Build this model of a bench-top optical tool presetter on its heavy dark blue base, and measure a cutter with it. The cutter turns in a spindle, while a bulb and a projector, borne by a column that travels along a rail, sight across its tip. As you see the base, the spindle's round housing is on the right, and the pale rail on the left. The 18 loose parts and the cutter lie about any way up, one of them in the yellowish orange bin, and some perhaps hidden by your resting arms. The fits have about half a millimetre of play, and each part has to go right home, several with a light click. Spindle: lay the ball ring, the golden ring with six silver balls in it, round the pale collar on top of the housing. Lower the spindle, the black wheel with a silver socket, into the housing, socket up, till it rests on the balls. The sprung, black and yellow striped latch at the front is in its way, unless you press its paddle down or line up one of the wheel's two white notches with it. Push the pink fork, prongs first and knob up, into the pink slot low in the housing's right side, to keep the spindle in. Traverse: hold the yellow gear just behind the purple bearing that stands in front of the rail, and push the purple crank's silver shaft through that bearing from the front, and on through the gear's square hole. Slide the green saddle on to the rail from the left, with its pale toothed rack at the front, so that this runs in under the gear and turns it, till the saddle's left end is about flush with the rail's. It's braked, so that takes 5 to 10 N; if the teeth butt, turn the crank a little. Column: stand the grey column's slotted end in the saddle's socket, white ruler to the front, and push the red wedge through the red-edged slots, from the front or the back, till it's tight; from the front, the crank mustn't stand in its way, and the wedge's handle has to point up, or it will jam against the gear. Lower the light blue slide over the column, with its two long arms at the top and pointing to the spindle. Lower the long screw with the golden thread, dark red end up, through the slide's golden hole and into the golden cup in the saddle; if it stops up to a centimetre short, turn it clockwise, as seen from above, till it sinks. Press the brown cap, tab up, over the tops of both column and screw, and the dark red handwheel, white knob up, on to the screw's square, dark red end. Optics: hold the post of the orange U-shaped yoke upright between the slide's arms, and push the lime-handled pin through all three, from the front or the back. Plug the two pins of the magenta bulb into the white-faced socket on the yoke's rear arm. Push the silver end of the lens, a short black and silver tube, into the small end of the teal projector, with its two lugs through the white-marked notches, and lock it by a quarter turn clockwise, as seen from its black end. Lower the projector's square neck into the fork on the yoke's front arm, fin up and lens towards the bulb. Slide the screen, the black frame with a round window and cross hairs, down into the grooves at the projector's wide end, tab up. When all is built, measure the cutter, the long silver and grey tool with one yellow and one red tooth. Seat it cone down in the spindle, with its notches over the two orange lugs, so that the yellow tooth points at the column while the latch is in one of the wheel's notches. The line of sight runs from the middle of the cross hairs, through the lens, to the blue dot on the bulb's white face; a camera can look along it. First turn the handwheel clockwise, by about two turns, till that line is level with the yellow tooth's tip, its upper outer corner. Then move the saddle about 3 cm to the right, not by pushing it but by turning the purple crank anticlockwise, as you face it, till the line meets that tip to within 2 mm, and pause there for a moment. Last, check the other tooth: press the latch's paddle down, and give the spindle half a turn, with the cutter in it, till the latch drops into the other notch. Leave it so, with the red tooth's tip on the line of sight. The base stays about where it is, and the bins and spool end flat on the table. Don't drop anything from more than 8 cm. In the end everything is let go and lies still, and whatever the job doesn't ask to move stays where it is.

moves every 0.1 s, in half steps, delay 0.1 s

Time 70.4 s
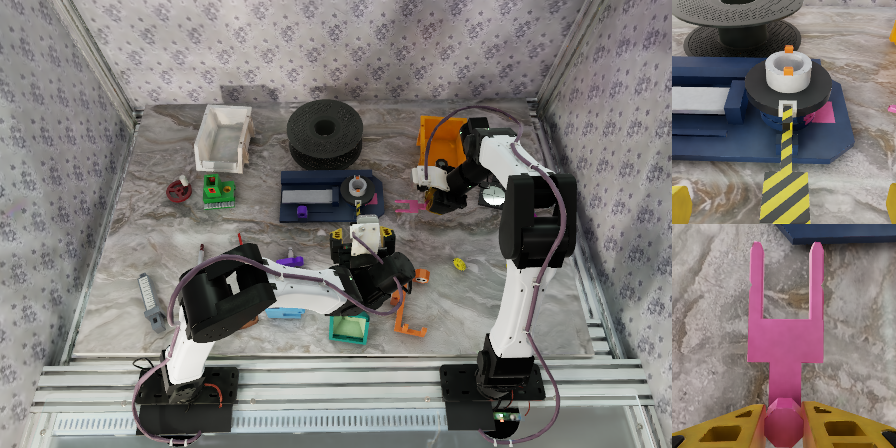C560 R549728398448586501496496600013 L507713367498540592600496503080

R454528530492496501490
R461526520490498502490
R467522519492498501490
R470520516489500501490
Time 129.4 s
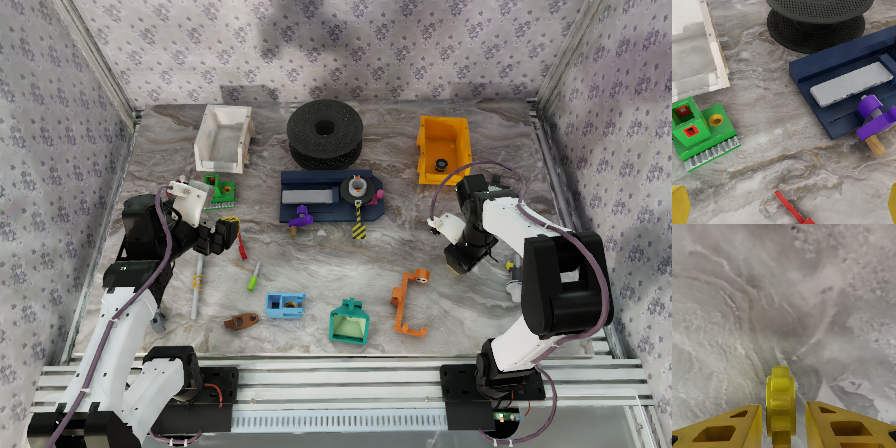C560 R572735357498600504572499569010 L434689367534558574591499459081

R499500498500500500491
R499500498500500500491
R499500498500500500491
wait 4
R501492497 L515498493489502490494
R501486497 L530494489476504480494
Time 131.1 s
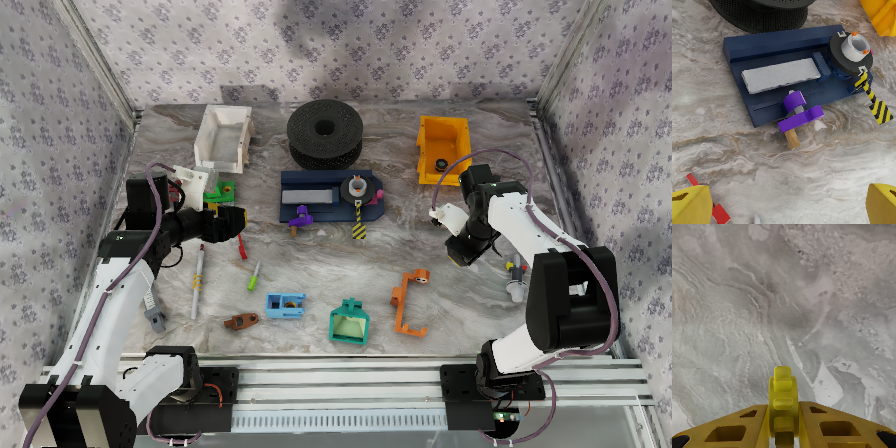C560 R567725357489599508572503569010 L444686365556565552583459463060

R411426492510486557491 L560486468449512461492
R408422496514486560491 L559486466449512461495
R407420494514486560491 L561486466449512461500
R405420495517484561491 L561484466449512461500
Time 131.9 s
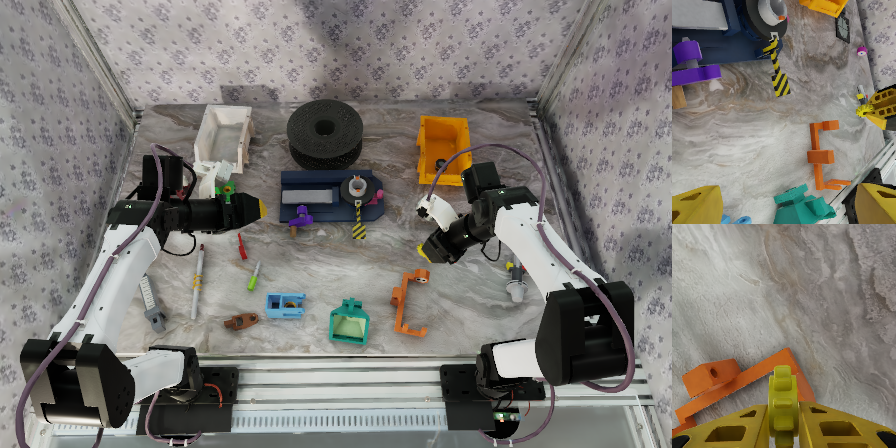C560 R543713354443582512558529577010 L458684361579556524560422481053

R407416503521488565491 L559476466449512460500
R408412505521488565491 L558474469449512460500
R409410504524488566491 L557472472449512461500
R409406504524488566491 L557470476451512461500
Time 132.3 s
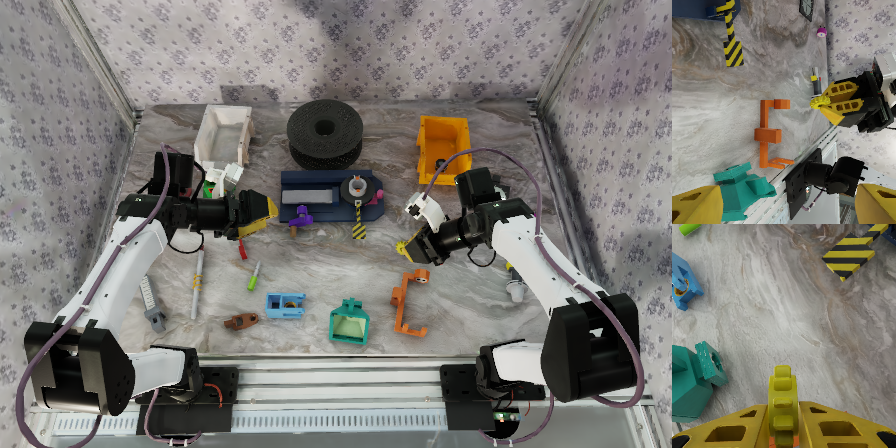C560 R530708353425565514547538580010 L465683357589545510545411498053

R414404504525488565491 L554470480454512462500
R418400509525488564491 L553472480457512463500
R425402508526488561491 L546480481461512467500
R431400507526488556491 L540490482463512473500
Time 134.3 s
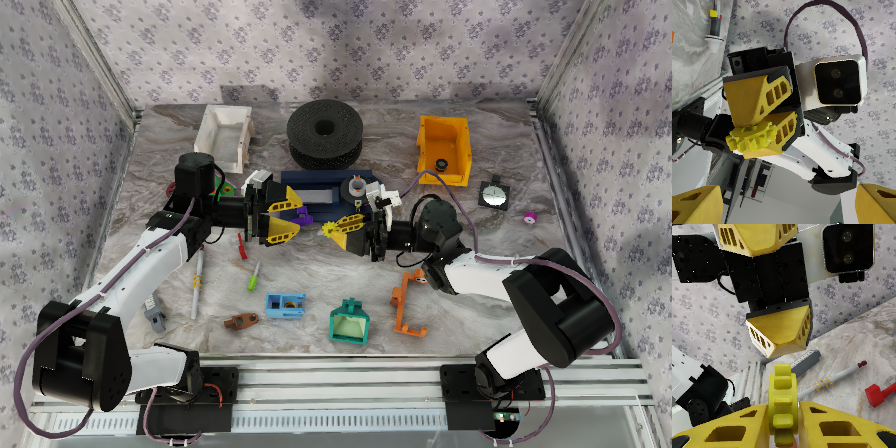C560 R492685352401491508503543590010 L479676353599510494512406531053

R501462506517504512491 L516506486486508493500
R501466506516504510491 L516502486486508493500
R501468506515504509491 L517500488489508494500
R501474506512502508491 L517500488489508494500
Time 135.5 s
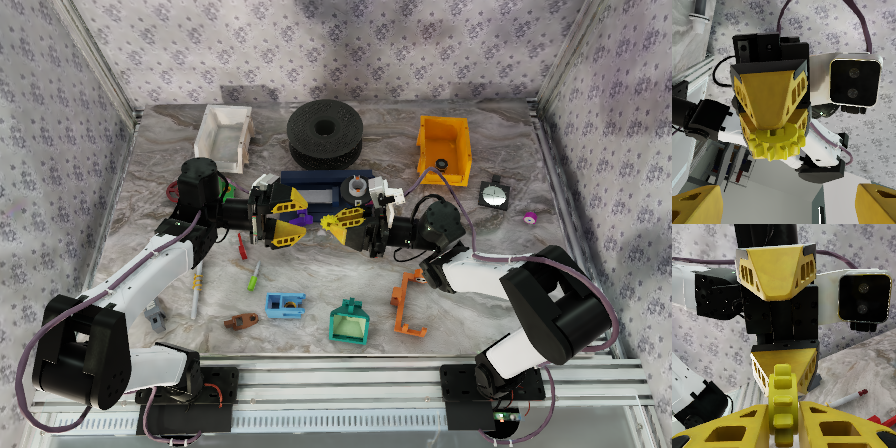C560 R491679353401485508502537593010 L482676351599504489508408538053

L502504499
hold
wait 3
L514502498499498503500
L531504497
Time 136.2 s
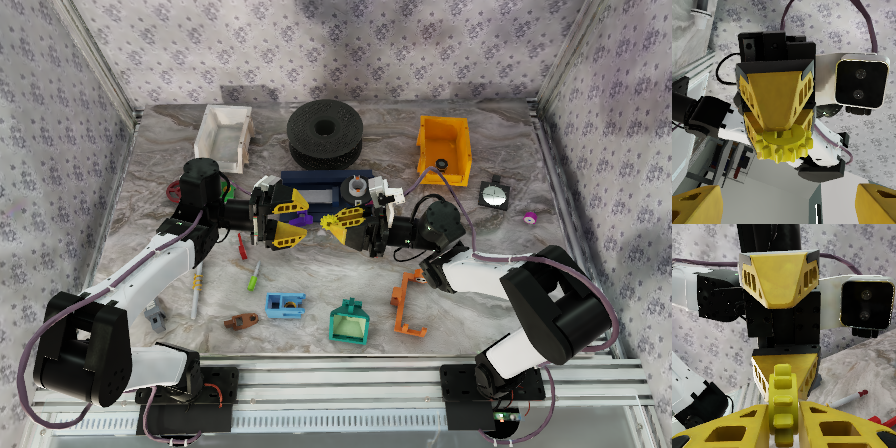C560 R491679353402485508502537593010 L482676351599504488509408539053

L529504500
L528504509499492503500
L525502515501488502500
L528500514501490502500
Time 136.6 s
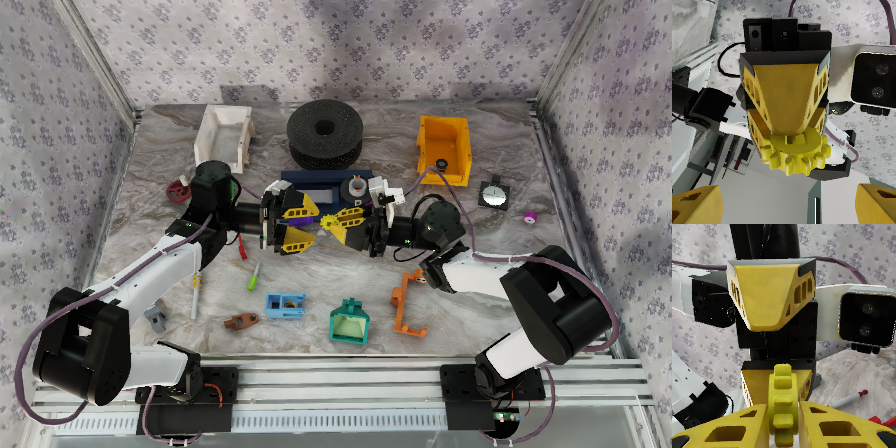C560 R491679353402485508502537593010 L488677348599505485511409541053

L520498515503490501500
L517498519504490500500
L515496519506490499500
L518494516506490499500
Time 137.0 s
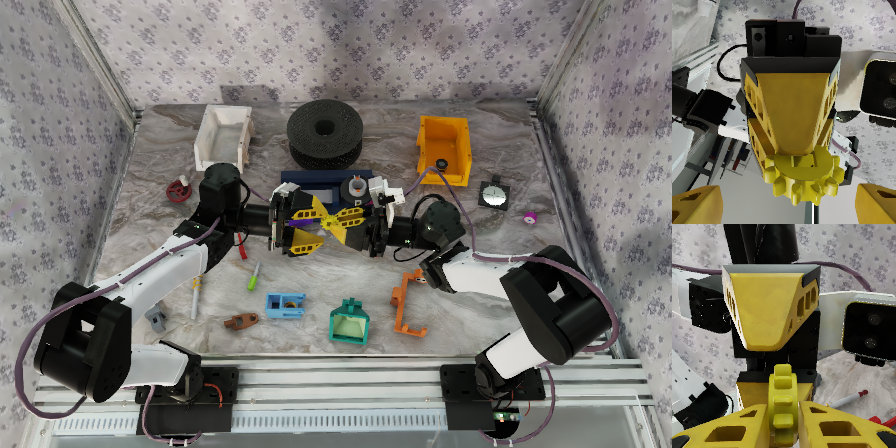C560 R491679353402485508502537593010 L491678348599506485512410542053

L516494515506490499500
L514492516506490499500
L516494517506490499500
L513494518506490499500
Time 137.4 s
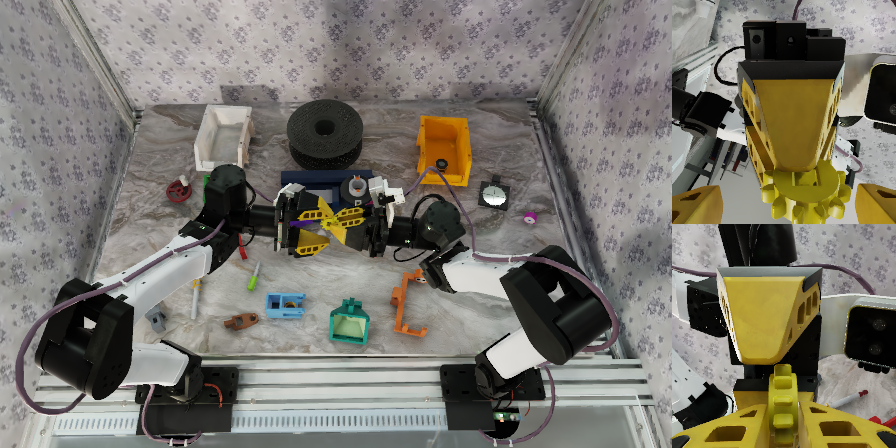C560 R491679353402485508502537593010 L493678348599506486512410542053

L508492518506492499500
L502490519508492499500
L501488517508492499484
L501488517508492499484
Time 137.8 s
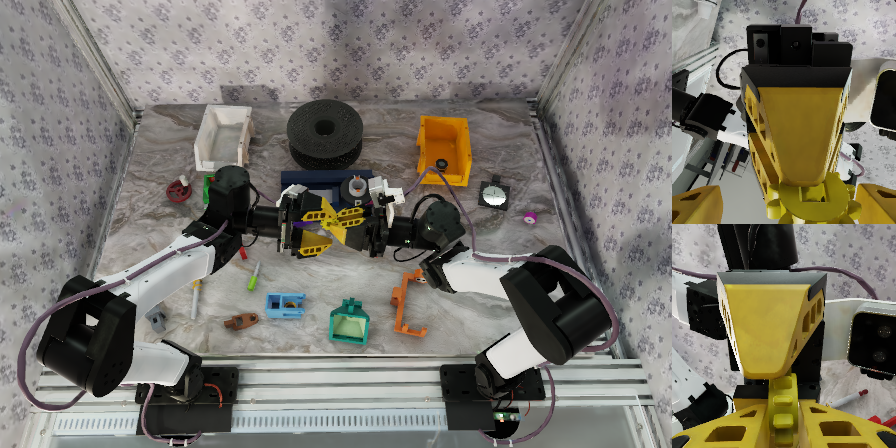C560 R491680353401485507501538593010 L494679348599506486512410542042

L501488517508492499492
R503494501 L501490513506494499500
R503494501 L501490511506494499500
R503494501 L501490508505496498500
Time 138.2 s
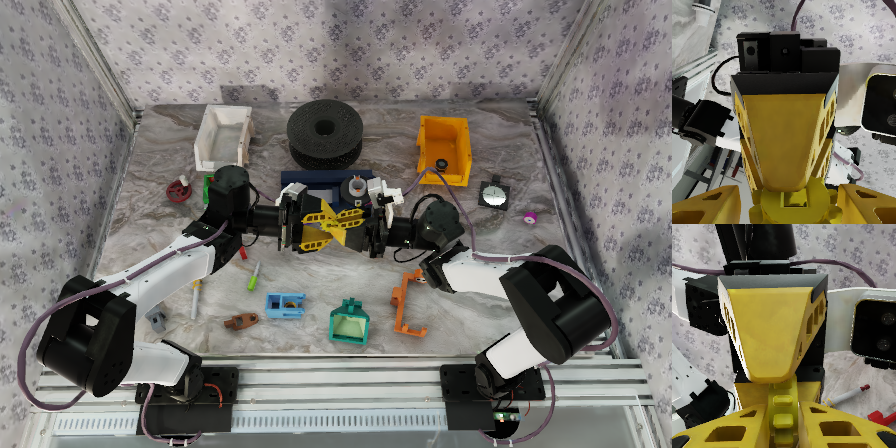C560 R491680353401486507501538592010 L494679349599507489511410542038

R502494499 L501488506504498498482
R500494500 L502490504504500498482
R500494500 L501492502502500499488
R502494499 L501492502502500499489
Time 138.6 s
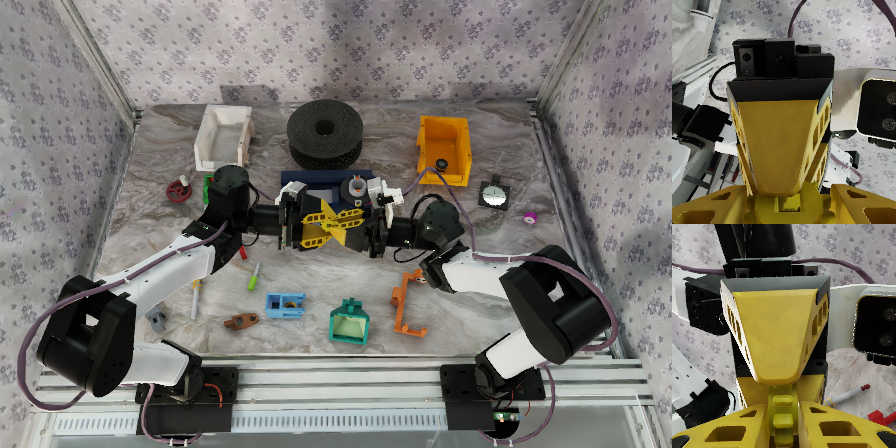C560 R491680353401486507501538592010 L494678350599507490510410541031

R503494501 L501492502502500499489
R503494501 L501492502
R500494500 L501492502
R500496500 L501494502
L500494500
L500496500
hold
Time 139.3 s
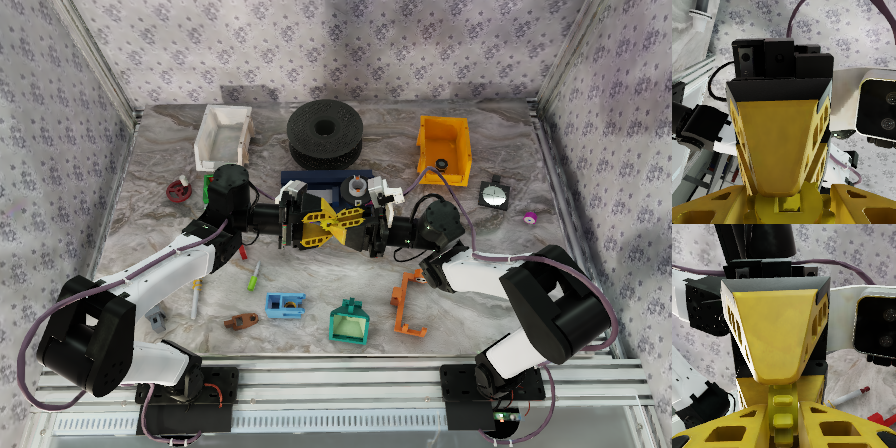C560 R491680353401485507501538593010 L494678350599507490510409541031

hold
R500500500502502499515
R500500500502502499515
R502500499501502497513
L498506496
R501506497 L498508496
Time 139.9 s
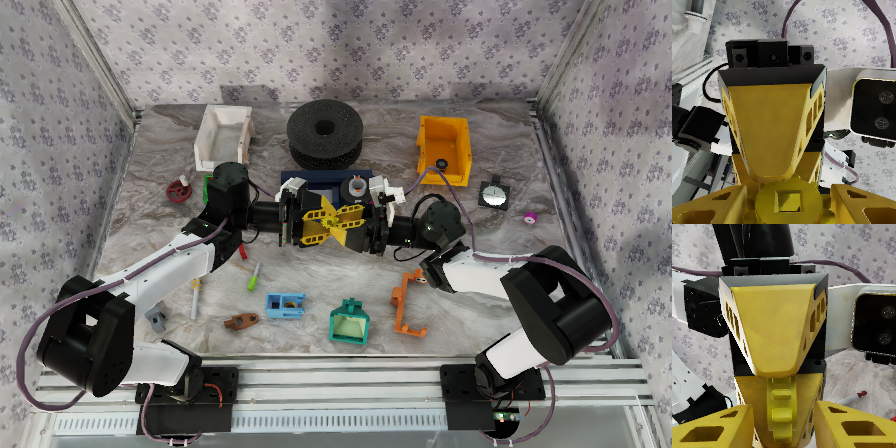C560 R492678353402484508502536593024 L494676351599506490510409540031

R497512499 L498508496
R507514501494498496500 L498508496
R517514503495498498500 L498508496
R529512500 L498508496
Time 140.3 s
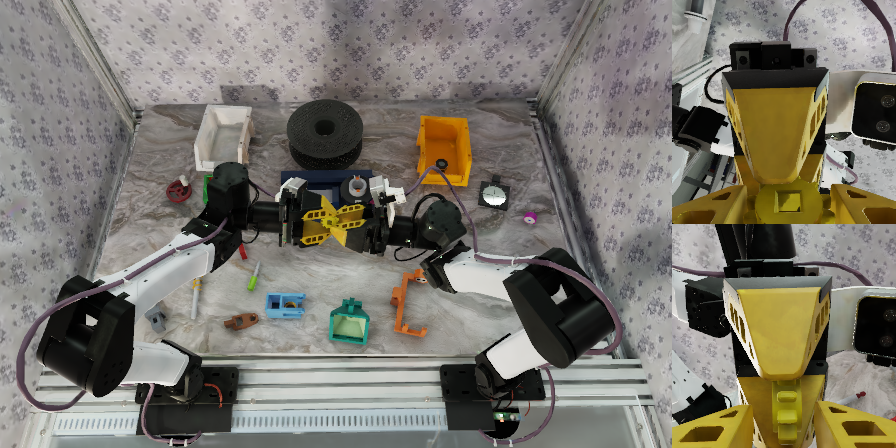C560 R492678354402485509503536593024 L494676351599506490510409540031

R537514494496496500500 L498508496
R533514485496492500500 L498508496
R531508481498492501500 L498508496
R526500479499490503500 L498506496
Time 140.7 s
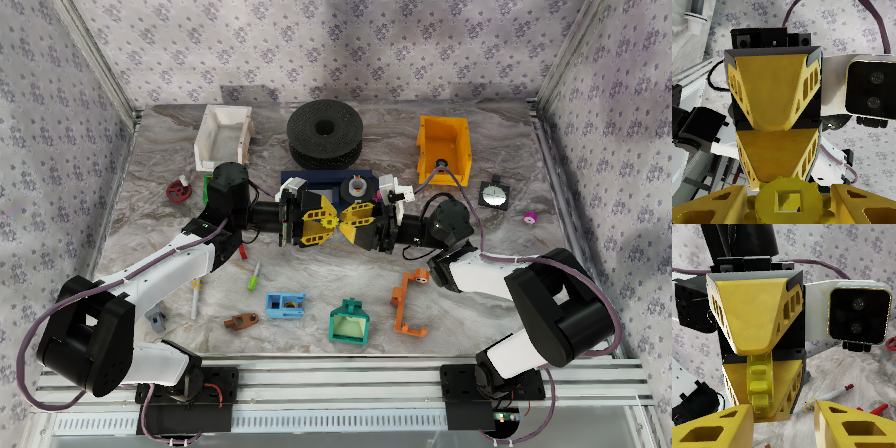C560 R497681356402486511505538593024 L494677351599506490510409540031

R525500478501492502500 L498504496
R523500478501492502500
R523502478500492500500
R523502478498492501500
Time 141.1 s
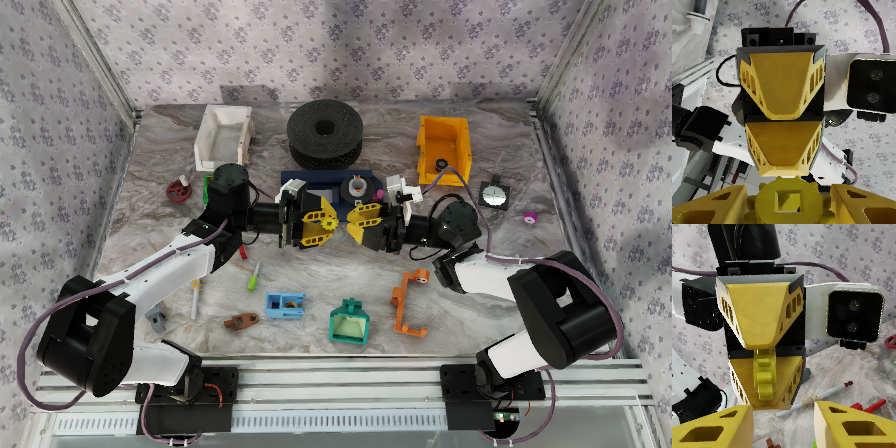C560 R500680355402486511505537593024 L494677350599506490510409541031

R520504480498492501500
R513504481498492501500
R507504481498492501500
R505504482498494501500
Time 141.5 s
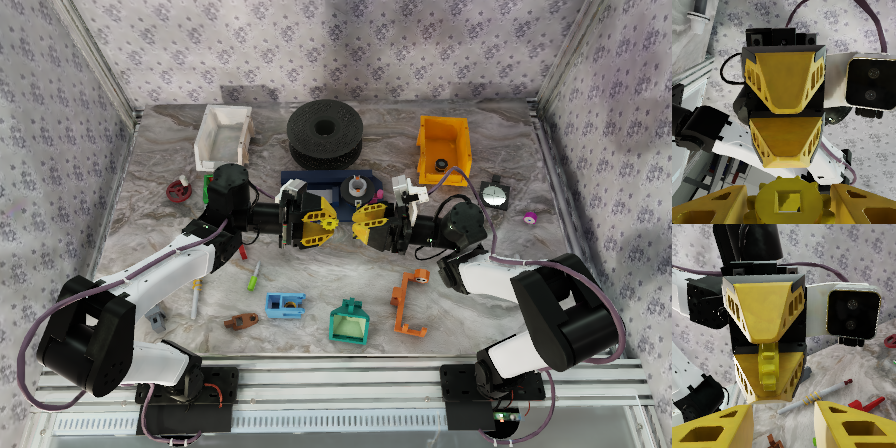C560 R502680355402485510504537593024 L494677350599506490510409541031

R506504484498494501500
R506504484498494501500
R505502487
R503500492
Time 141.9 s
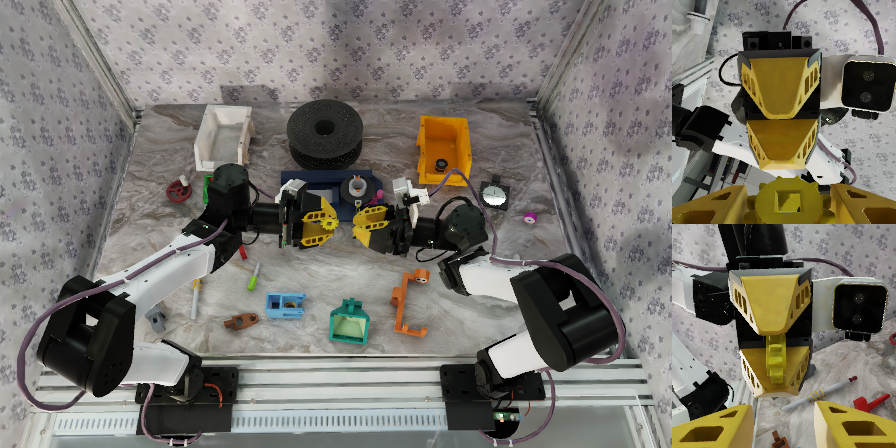C560 R502681353401485508502537593024 L494677350599506490510409541031

R500500496
hold
hold
hold
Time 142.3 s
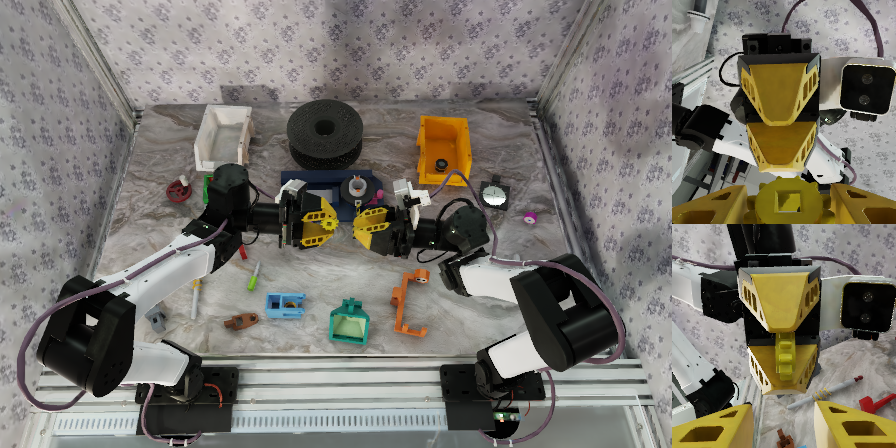C560 R502680352401485507501537593024 L494677350599506490510409541031

hold
L497502503501500502490
L496506506502502505490
L495510509501502508490
L495510513501502511490
L496506520503500512490
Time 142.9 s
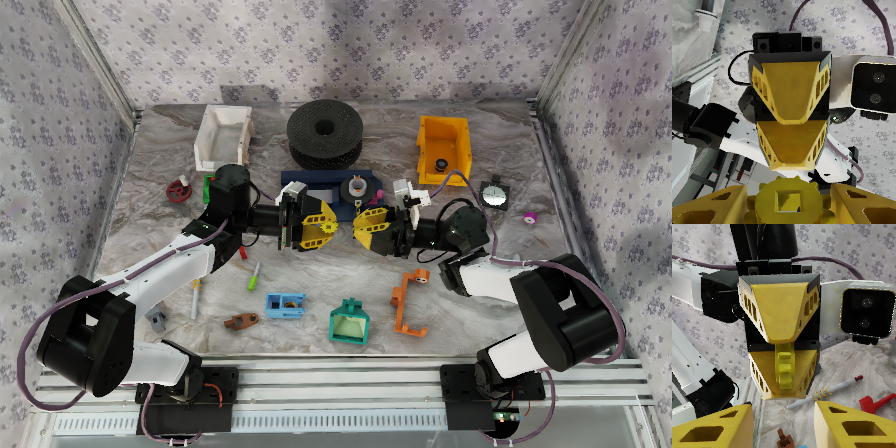C560 R502680352401485507501537593024 L494680349599509488513409540031

L496504524503500512490
L496510524504500514490
L496516526500500515490
L497522528499502516490
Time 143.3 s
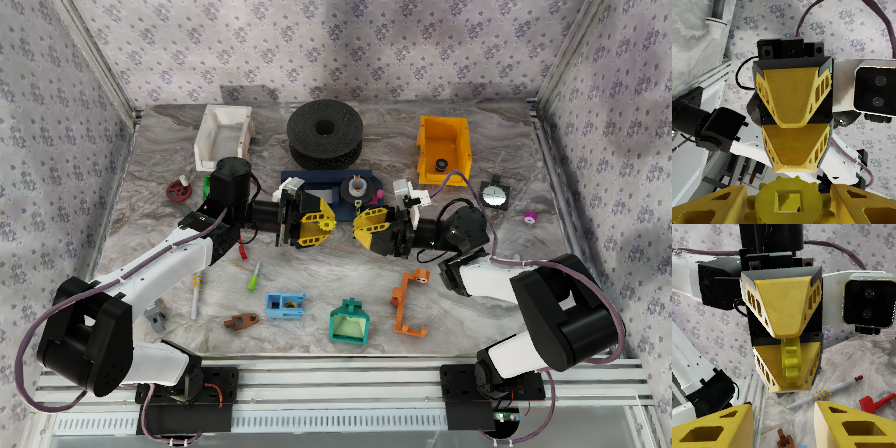C560 R502680352401485507501537593024 L493679351598515488518408535031

L495528528498500519490
L494530529498500519490
L493530527498500521490
L492532530499500522490
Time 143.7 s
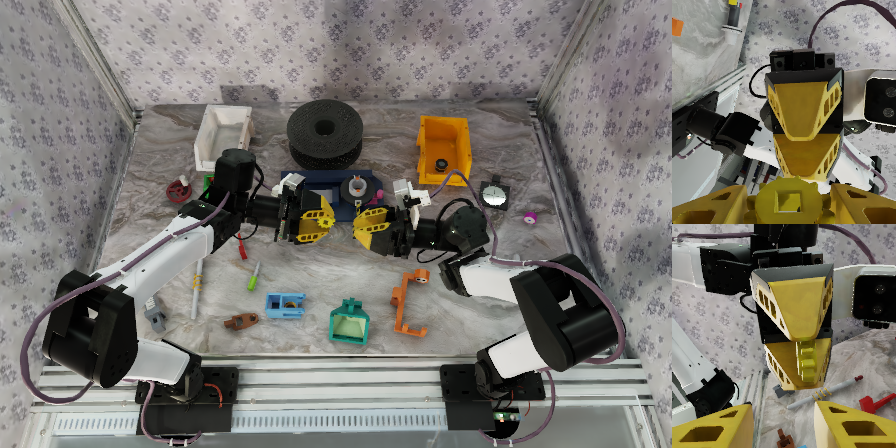C560 R502680352401485507501537593024 L492680353597520486524409534031

L491536533499500522490
L489540534499500527490
L487544534500500529490
R487518510497512493500 L484548538502500532490
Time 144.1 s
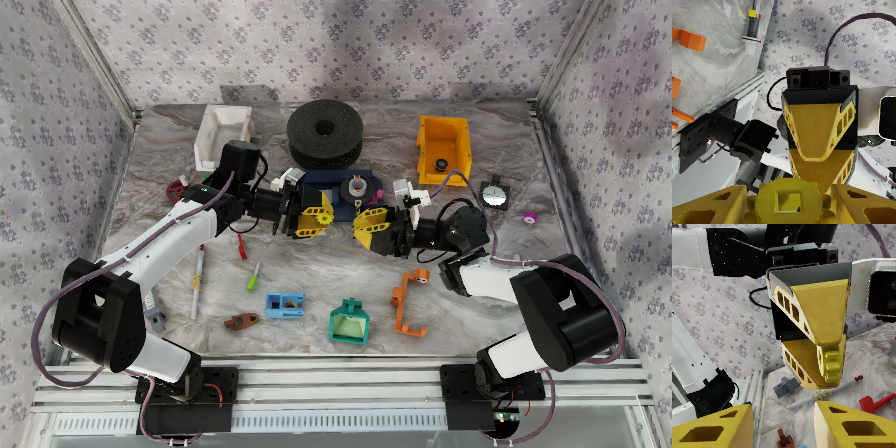C560 R502681353401485507501537593024 L491683358594531486534411530031

R474534516496526486500 L481554540501500537490
R465548525493536479500 L477562546503502545490
R459558530493542475500 L472570550504504551490
R461568540493550470505 L470576549503506556490
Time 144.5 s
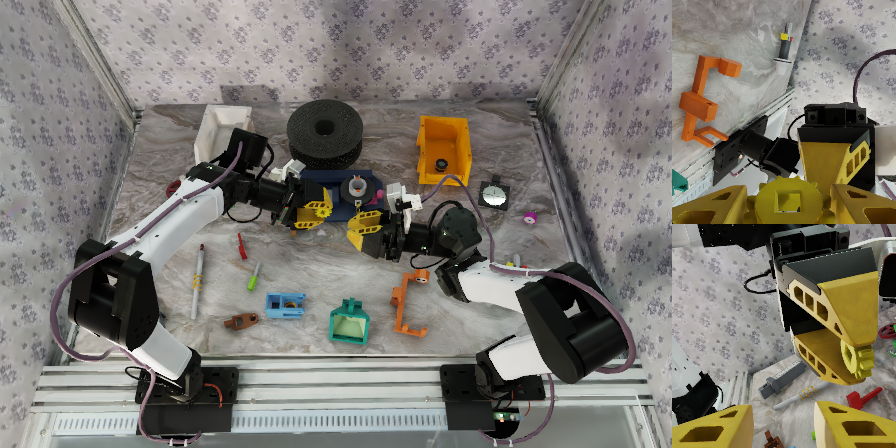C560 R498685354402491519514539591024 L490687364589544487546415525031

R463574543492552468500 L465580544505506559490
R465570544497554469500 L462582542503506560490
R469562547497554470500 L462580542503506560490
R468560550499554470500 L462580542503506560490
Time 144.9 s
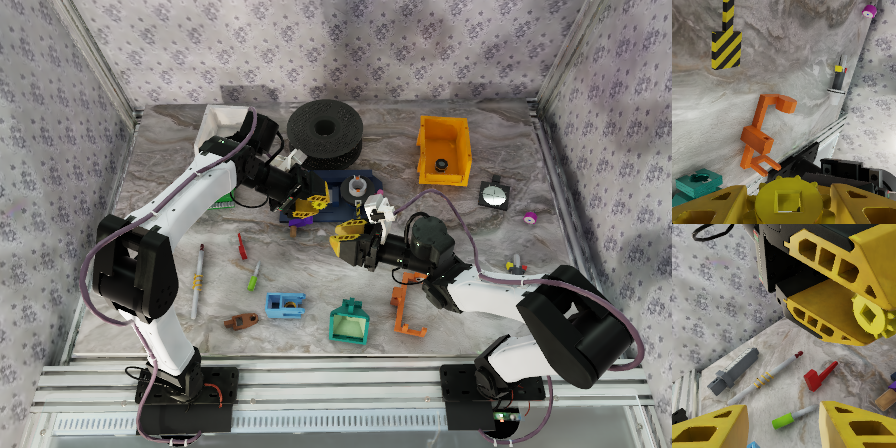C560 R493696356408507540539540583028 L486694373575565489566427518031

R468558554497554470500 L459582541502506563490
R464548556500554471500 L461580540502508563490
R465542553501554473500 L462578537502508563490
R466542551501554473500 L461578535502508563490
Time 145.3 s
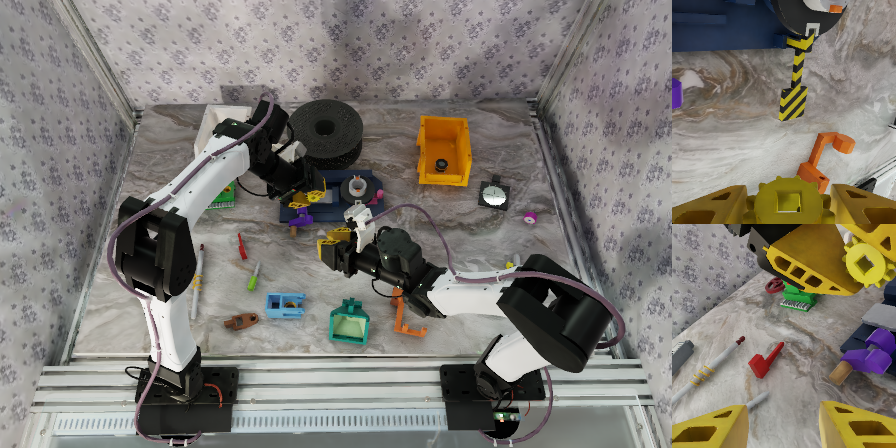C560 R488708361425525561566532568028 L482702383554584494584447511031

R467544548499554474500 L458578534502508563490
R470544545498552477500 L459574532501508559490
R473544541496550477500 L461570526500506557490
R476542535497548479500 L463562519499506551490
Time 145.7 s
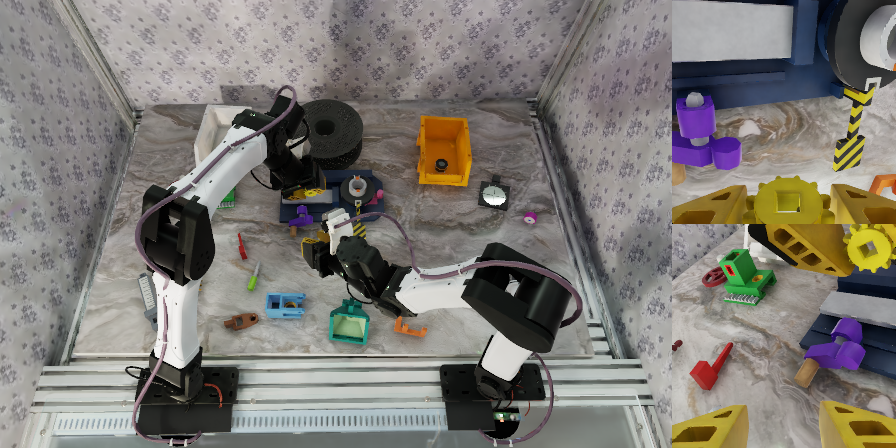C560 R484715366442533574581523554029 L480708390536593497593464507031

R477542532497546479500 L465556514497506547490
R479540527496540482500 L467550510497504541490
R482540524496538482500 L471548509495504537490
R487534519495532485500 L472548506494504536490
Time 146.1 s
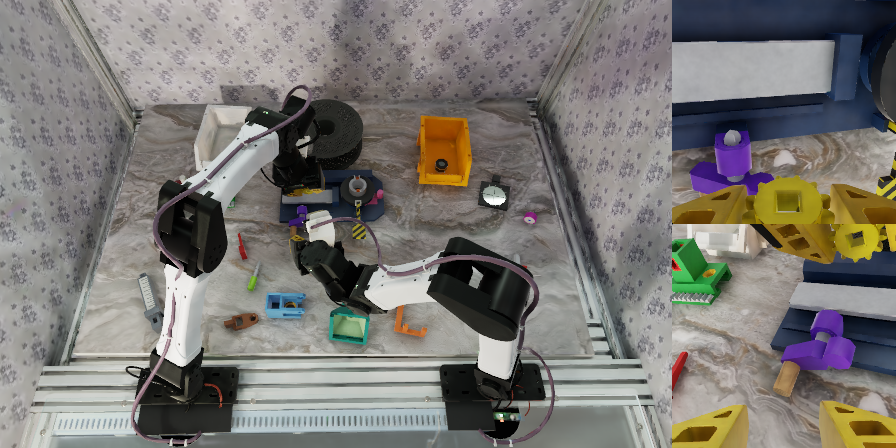C560 R480720369460539583592515537029 L478712394523597500597477504031

R488532512496528486500 L475548507494504536490
R491528509497524488500 L474552505494504536490
R490528507498520490500 L474554505495502533490
R489526505498516490500 L476556500494502529490
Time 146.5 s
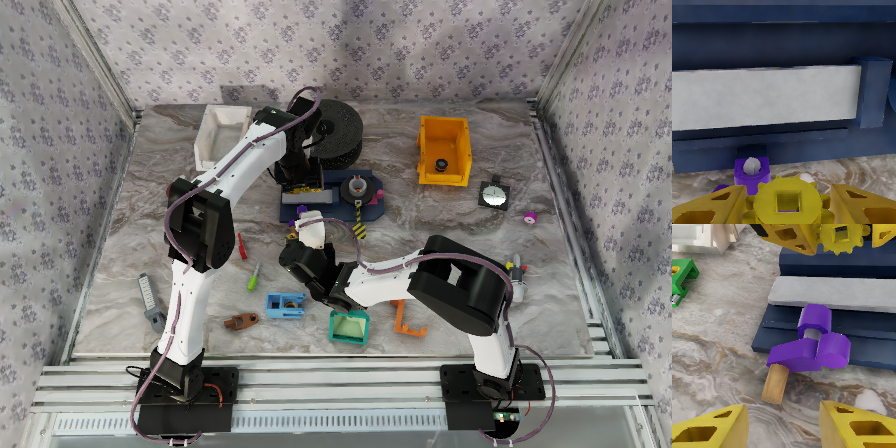C560 R479723371472542586596510526029 L476715397514599502599486503031

R489522505498514490500 L479556498494502525490
R488520503499512492500 L485546496492502521490
R487518501499512494500 L486542493493502519490
R489520501499512494500 L488538492492502517490
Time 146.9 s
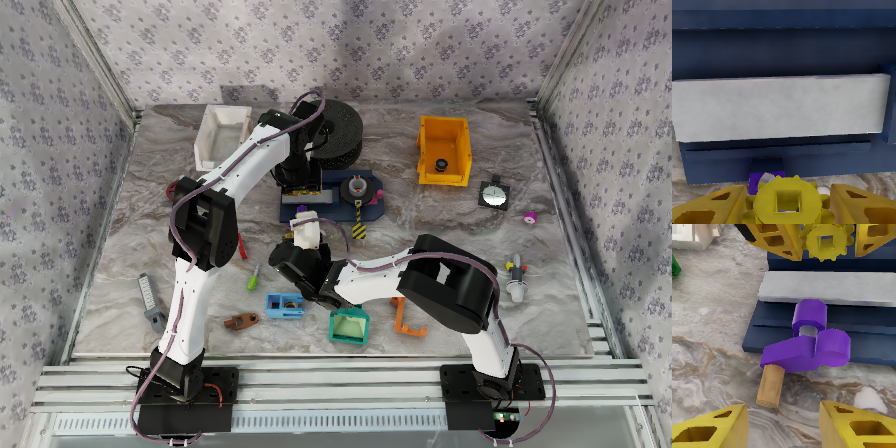C560 R478725372478544587598507521029 L475718397510600501599490503031

R488518499499510494500 L488534492492502517490
R489518501499510494500 L488534492491502515490
R489518501499510494500 L490534492491502515490
R487518501499510494500 L490528493492500512490
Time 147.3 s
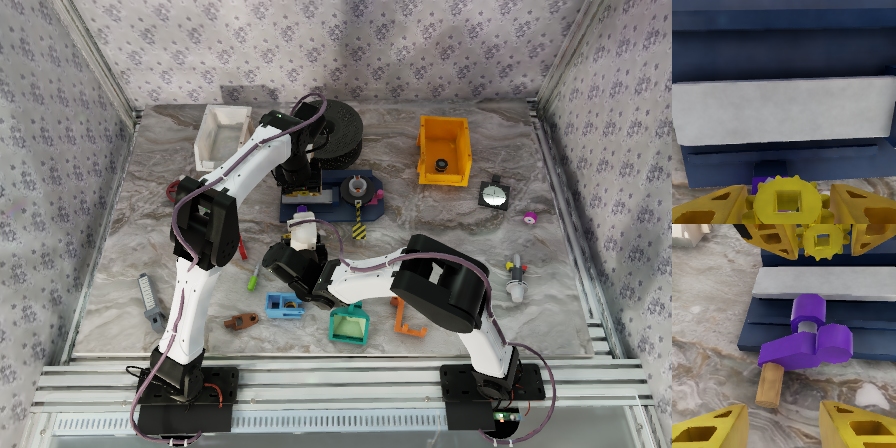C560 R478726372482544588598506517029 L475720397507600500600493502031

R488518499499508492500 L492514493495500509490
R488518499499508492500 L493498494
R490518498500508491500 L497494497
R491520500500510491500 L497494497
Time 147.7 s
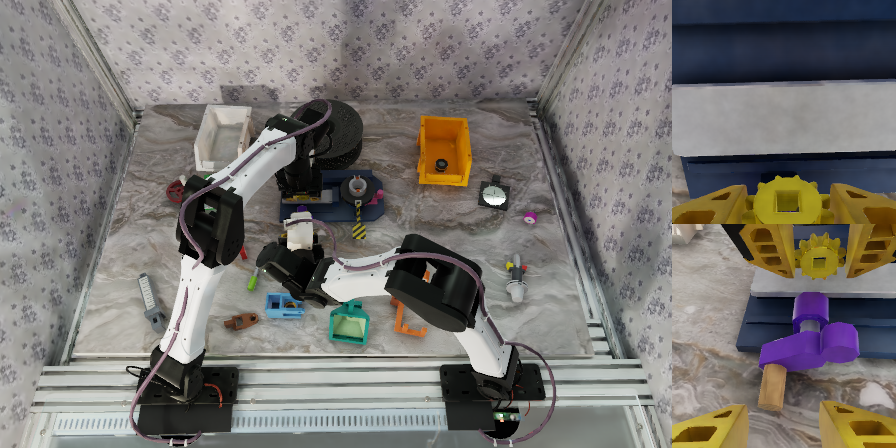C560 R477727373485545588599504514029 L474722397503600499600497502031

R491522500500510491500 L499496498
R491520500499510492500
R490518498499508494500
R492518497501508493500
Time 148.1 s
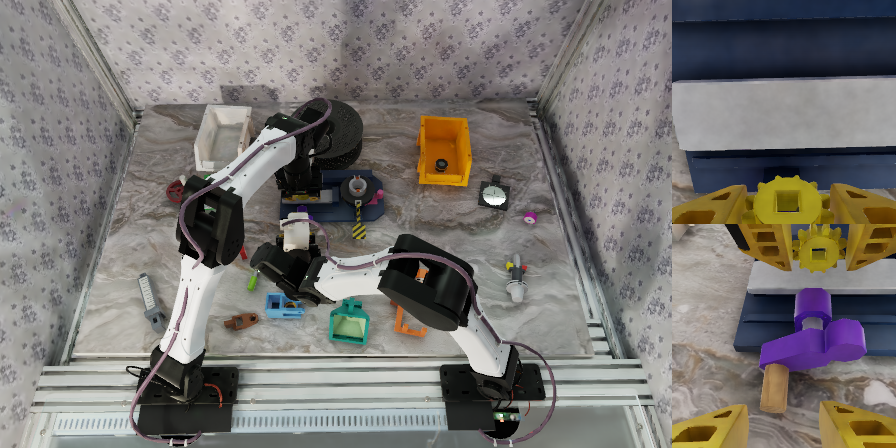C560 R476728373489546588599503511029 L474722396503600498600497502031

R492520497500508491500
R492520497500508491500
R491520500500508491500
R493520499500508491500
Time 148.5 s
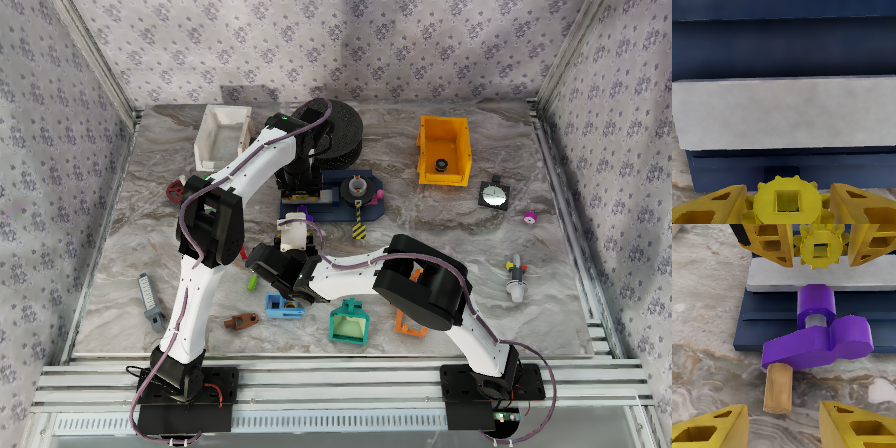C560 R476729373492547588600501509029 L474722396503600498600497502031

R493520499500508491500
R494520496500508491500
R494520496500508491500
R496518495501506493500
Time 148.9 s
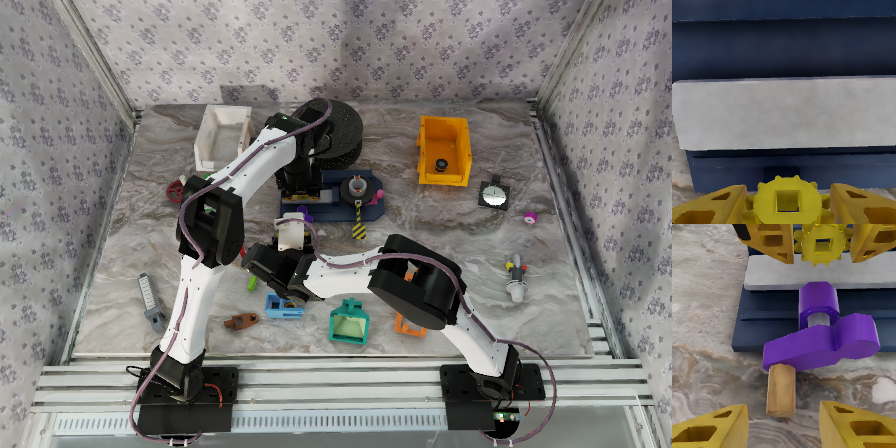C560 R475730374495547588600500506029 L474722396503600498600497502031

R496516495501506493500
R498514495501504493500
R496514495501504493500
R496514495501504493500
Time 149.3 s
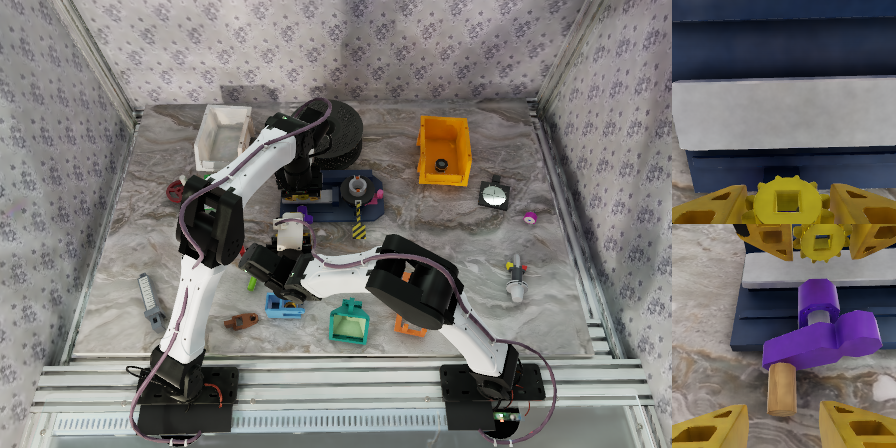C560 R475731374496547588600499504029 L474722396503600498600497502031

R496512495502502495500
R498512495
R501506497
hold
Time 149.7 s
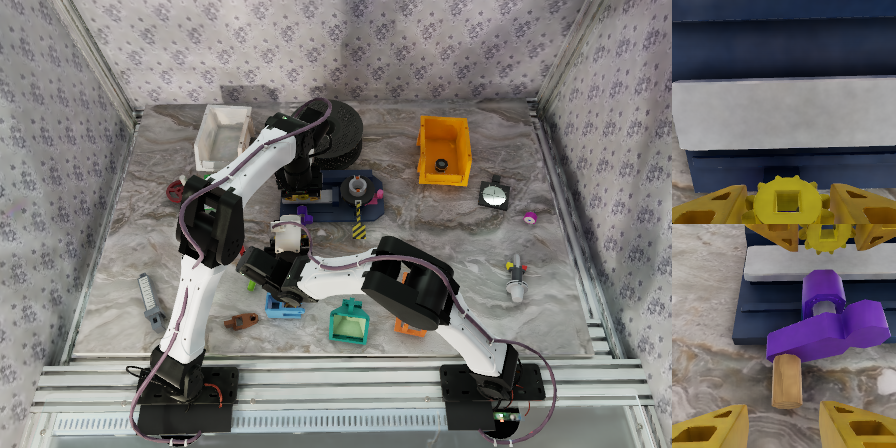C560 R474732373498547588600497504029 L474722396503600498600497502031

hold
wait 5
R500510513 L498504496498500501490
R499516527498502501500 L496508495496500500490
R499516527 L496508495
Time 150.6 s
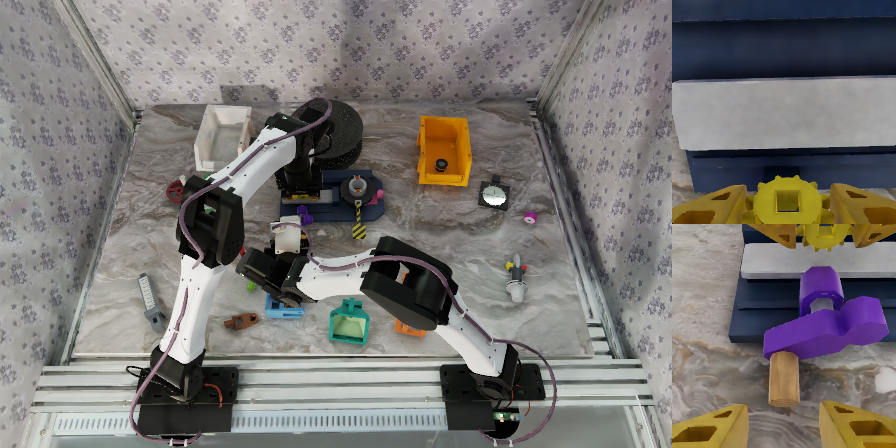C560 R474733373498547588600496504029 L474722396503600498600497502031

R498514529 L495510494494500501490
R502510532 L492514493493500503490
R498508529 L492514493493500503490
R495506528498498505500 L492518493493500503490
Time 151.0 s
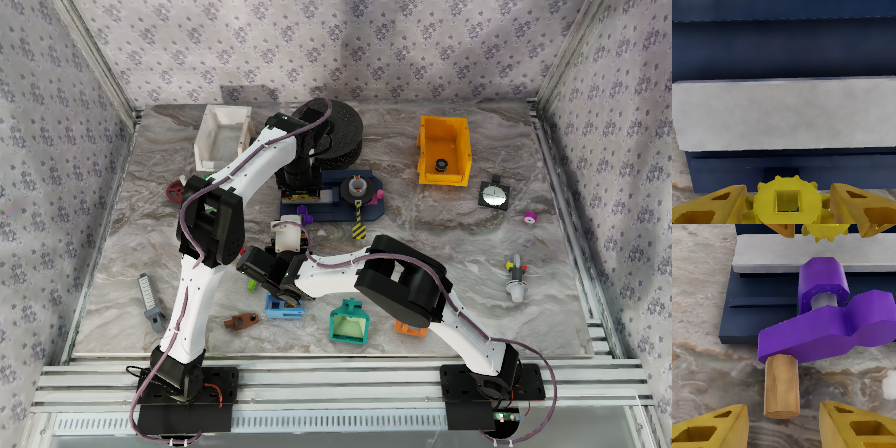C560 R475736376501547588600495502029 L474723396503600498600497502031

R492506526499496507500 L492522493495500502490
R489502520499496507500 L493518494
R489502518499496507500 L493522494
R489500514500494504500 L493528494
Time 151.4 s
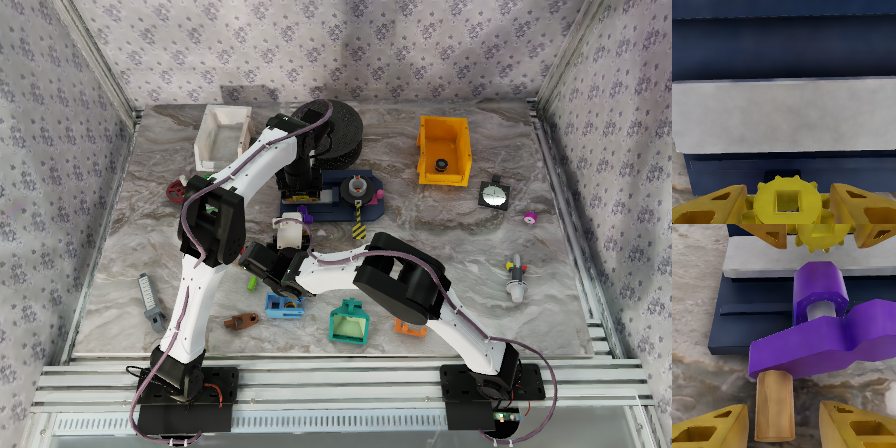C560 R475736378501547588600495501029 L474723396502600497600498502031

R491500513500494504500 L493534494
R492500512498496505500 L493540494
R492500512498496505500 L494536496
R495500509 L495530498
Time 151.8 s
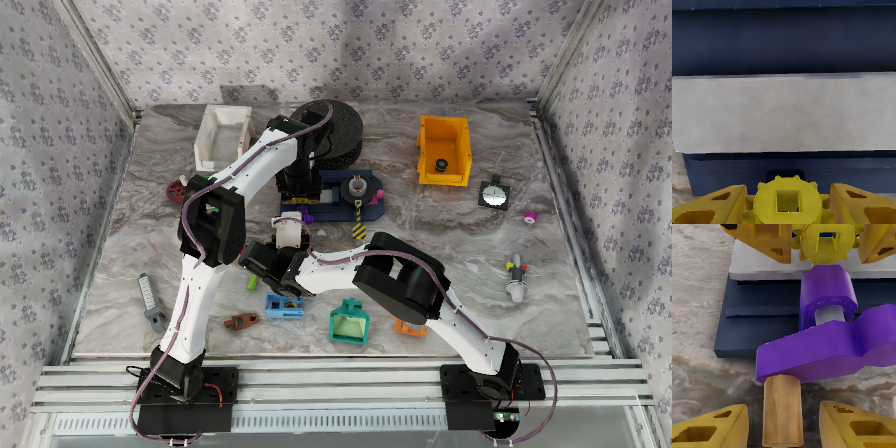C560 R475736379499547588600497502029 L473725396502600496600498502031

R496500506 L495526498
R496500502 L495526498
L494526496
L494526496
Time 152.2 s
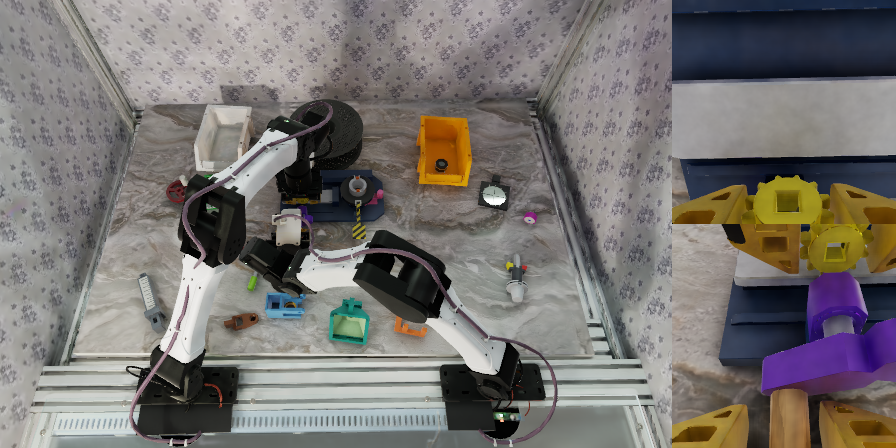C560 R474736380498548588600498504029 L474725396502600496600498502031

L494522496
L497514499
L500504500
hold
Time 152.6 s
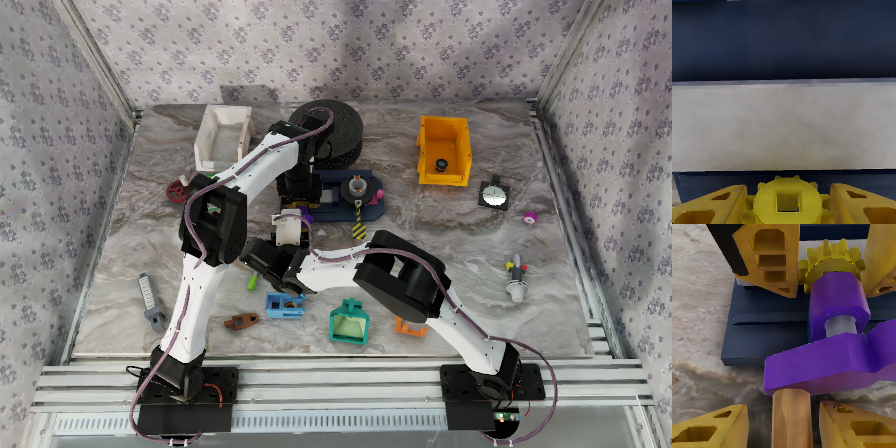C560 R474736380498548588600498504029 L473728395501600495600499502031

hold
hold
hold
R502502499500500500491
R502502499500500500491
